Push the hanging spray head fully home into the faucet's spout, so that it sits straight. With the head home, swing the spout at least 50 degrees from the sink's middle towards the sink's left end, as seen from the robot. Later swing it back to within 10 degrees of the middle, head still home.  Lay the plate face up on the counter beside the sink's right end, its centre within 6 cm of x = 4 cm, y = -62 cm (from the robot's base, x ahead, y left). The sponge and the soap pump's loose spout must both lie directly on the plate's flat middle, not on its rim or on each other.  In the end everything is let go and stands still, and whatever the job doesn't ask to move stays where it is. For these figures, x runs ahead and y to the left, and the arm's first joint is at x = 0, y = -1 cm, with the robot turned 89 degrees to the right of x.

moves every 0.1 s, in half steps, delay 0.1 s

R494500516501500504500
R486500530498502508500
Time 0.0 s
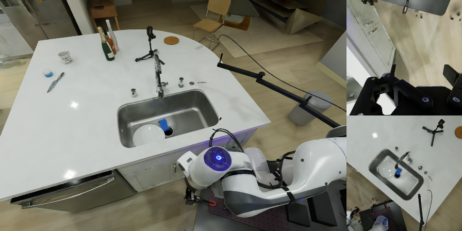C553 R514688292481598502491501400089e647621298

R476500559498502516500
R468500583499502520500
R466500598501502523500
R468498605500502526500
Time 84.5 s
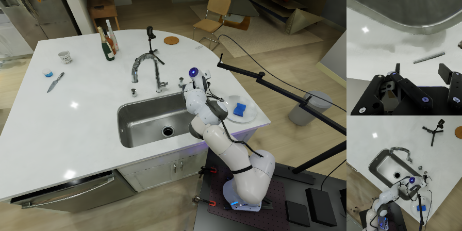C553 R567734514538576554419499559075e543662364

R480498532
R484498527501502494500
R485498524
R485498522
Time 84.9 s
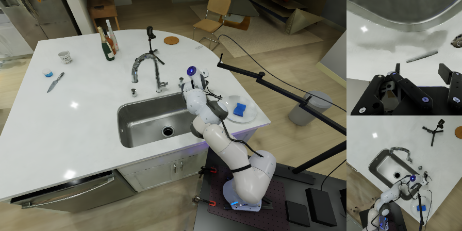C553 R565734518538575554419499558075e545665367

R485498522
R488496518
R492496513
R495496508
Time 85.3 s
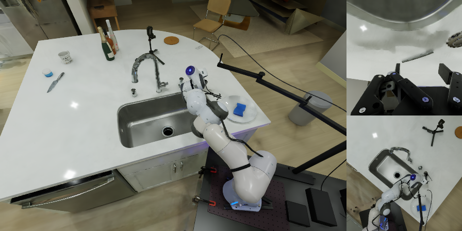C553 R563735520538575555418499558075e547668369

R498496504
R498496504
R497496502
R498496501
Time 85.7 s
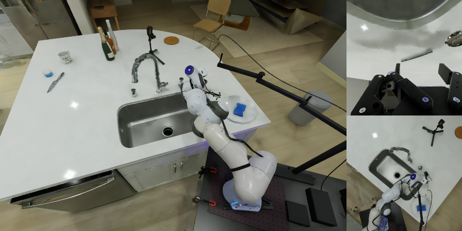C553 R562734521539574554419500559075e547669370

hold
hold
hold
hold
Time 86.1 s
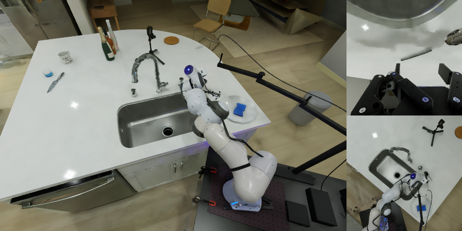C553 R562734521540574554419500559075e548669370

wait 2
R502504503500500500475
R507506507500500500475
R515514519500500500478
R521520529500500500488
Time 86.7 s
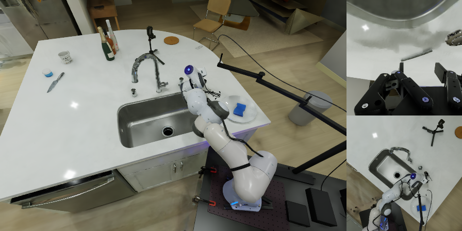C553 R563735522540574554419500559058e549669371

R525526538
R527530545
R523532542
R515532538
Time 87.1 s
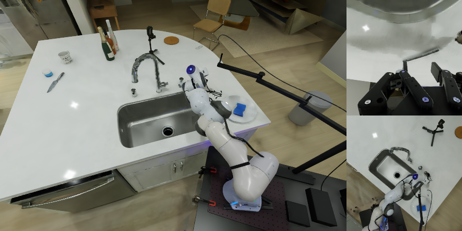C553 R567738526540575553420501560050e554673374

R505532526
R495530515
R489528509
R488524503
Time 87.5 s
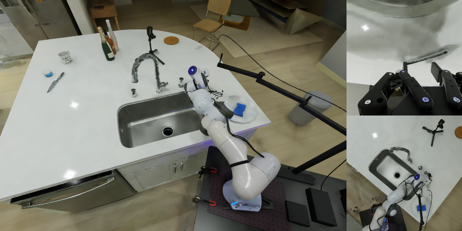C553 R570742529540575553420500560050e559679378

R489516502
R494512502
R496512501
R496512501
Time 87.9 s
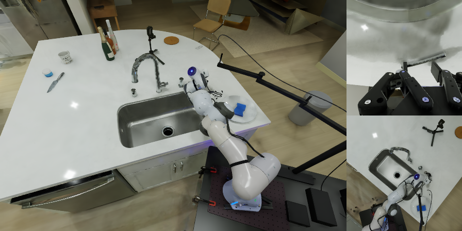C553 R569743530540574554420500560050e560680378

R494512499498500501460
R494512499498500501460
R496512498498500501460
R496514498500500500463
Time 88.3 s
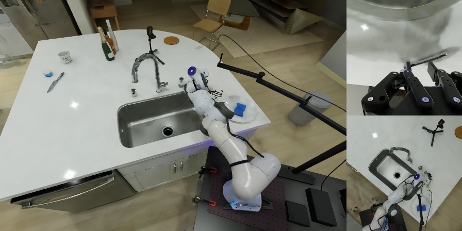C553 R569743530540574554420500560033e560681378

R495516496500500500472
R495516496500500500482
R497516495498500501491
R498516497498500501493
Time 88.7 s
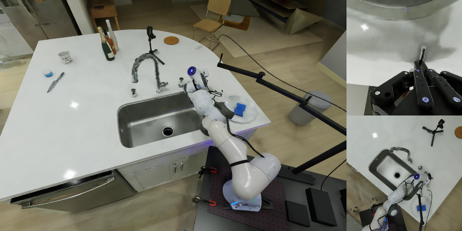C553 R569743530540574554420500560007e560681378

R498516497498500501493
R498516497498500501493
R497516495
R497516495
R497516495
R497516495
R497510495
R497506495
R495490492
R492474488
R485456481
R479436471
R482430469
R490428466
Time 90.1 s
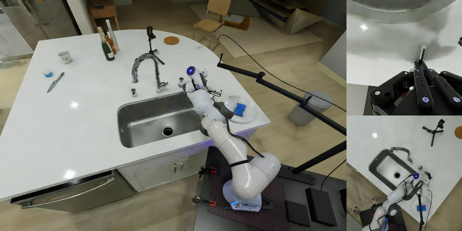C553 R566741529539574554419500559007e559679378

R501440473
R511454476
R517464482
R519468485
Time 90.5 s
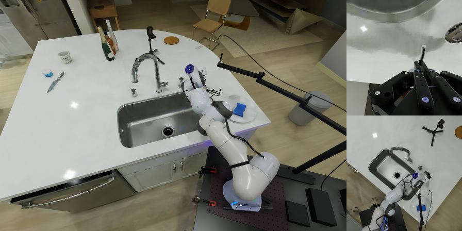C553 R563737527539575554420498560007e555675376

R516468487
R512466490
R511468488
R514482488
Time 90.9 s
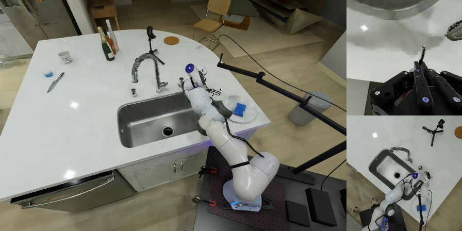C553 R564734527539575554419499559007e555673375

R518498491
R518510495
R514512500
R505510504
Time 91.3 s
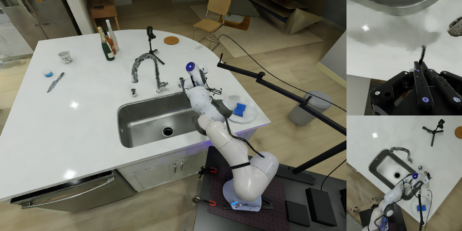C553 R565732525540575553420501560007e553670373

R497504507
R493502507
R493502507
R494502506
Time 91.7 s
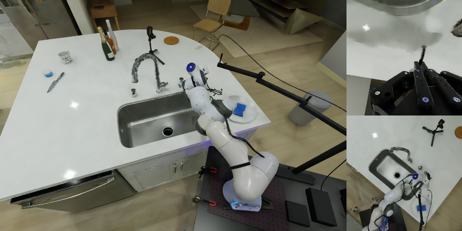C553 R566733525540575553420501560007e553670373

R497502507
R497502507
R499502506
R499502506
R502502506
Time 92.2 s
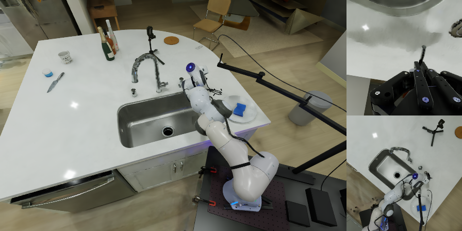C553 R565733525540575553420501559007e553670373

R503502505
R502500503
hold
hold
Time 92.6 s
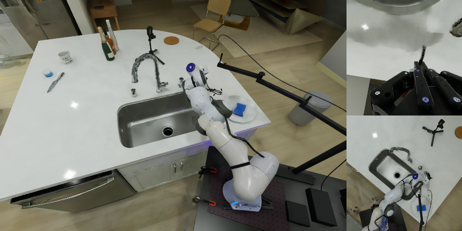C553 R566733526540575554419501559007e553671374

hold
hold
hold
hold
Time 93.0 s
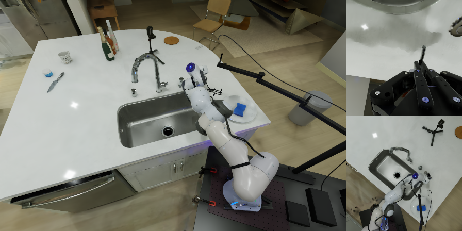C553 R565733526539575554419500559007e553671374

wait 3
R510500482
R519498466
R532494443
R543486419
R550480401
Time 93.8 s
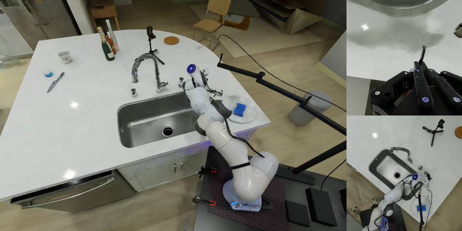C553 R568734524540574554420499560007e551669372

R554478386
R556478377494500502493
R558480373492500503493
R547482393495500503493
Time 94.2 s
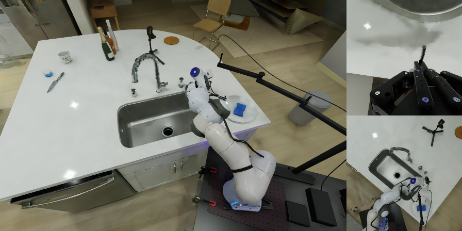C553 R574732514541573554421500561007e545659365

R548482394495500503493
R550482393
R554480388
R545480404
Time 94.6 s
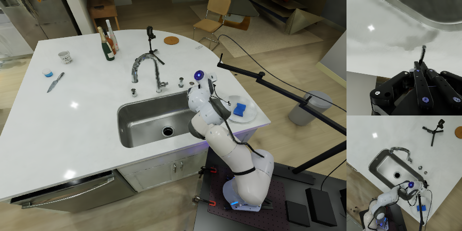C553 R580732502542574553422500562007e542651358

R545480401496498505493
R549478399496498505493
R556476392496498505493
R547478407496498505493
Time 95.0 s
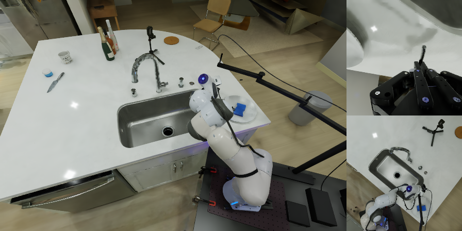C553 R587730491543574552422501563007e541644352

R550486408498494504493
R555490409498492504493
R566492404498492504493
R556492418498494504493
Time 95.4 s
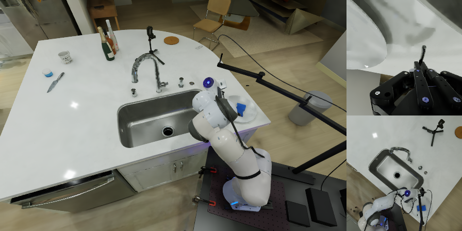C553 R593730482543574552422501562007e542637347

R557494419499492506493
R559496418499488506493
R567500413501488504493
R556500425499488506493
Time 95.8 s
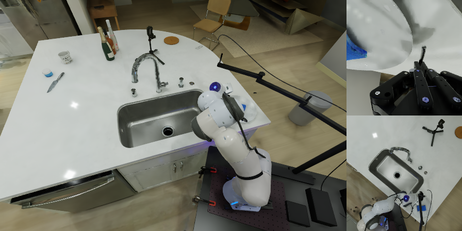C553 R602731473542574553420502561007e546632345

R559506426499488506493
R558508428500488507493
R561508429500488507493
R549504439500490507493
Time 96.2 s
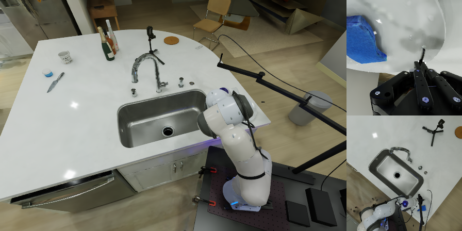C553 R611733464541573554418503558007e552626345

R539508450500490507493
R529512460502492506493
R526516464501492504493
R527516468501494504493
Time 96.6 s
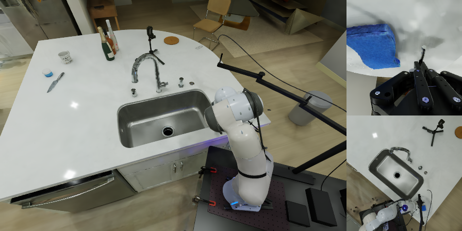C553 R616737459538574555417501555007e559623347

R523506473
R517502479
R514502481
R511504481
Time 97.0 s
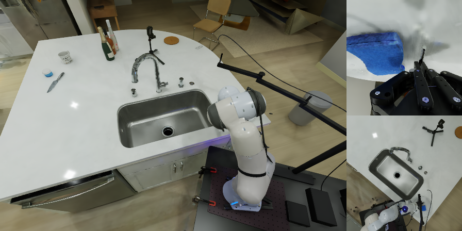C553 R618740458537574556416501554007e563623350

R514506481
R517504482
R517502482
R517502482
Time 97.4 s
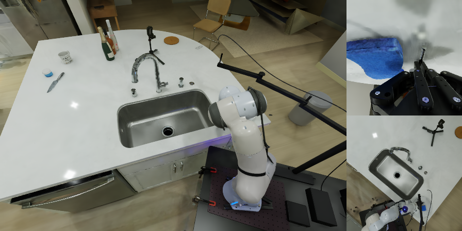C553 R618742458536575556416500554007e564624351

R514502481
R513502480
R513502480
R513502480
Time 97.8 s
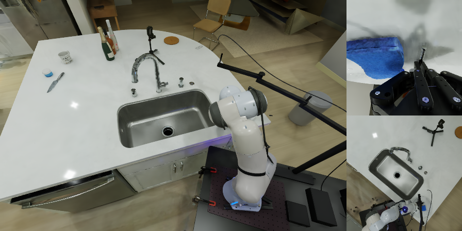C553 R619742458536574557416500554007e564624352

R513502480
R510502482
R505500485
R501500490
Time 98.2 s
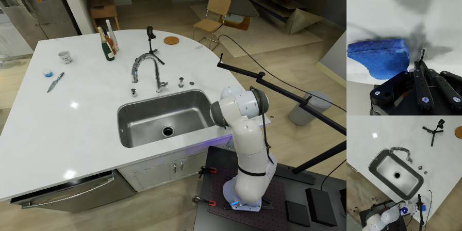C553 R620742456536574557416500554007e566623352

R498500494
hold
hold
hold
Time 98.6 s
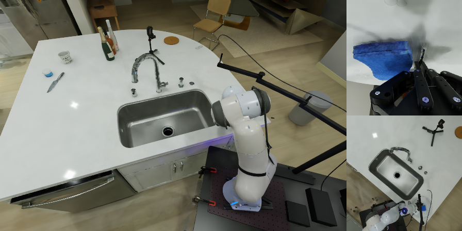C553 R620742455535575556415500553007e566622351

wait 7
R499500503500500500514
R499500503500500500508
R499500503500500500508
hold
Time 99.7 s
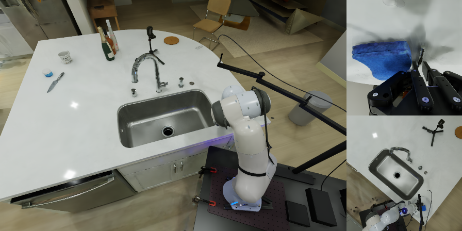C553 R620742455535575557415500553016e566622351

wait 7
R499490496
R496480491
R480458480
R463436469
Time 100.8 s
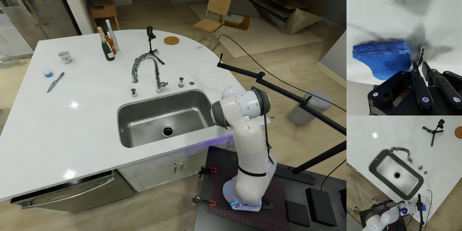C553 R620741455536575556415500553015e565622350

R435432466504498502500
R413438469503494505500
R409452474504494507500
R410458480504494507500
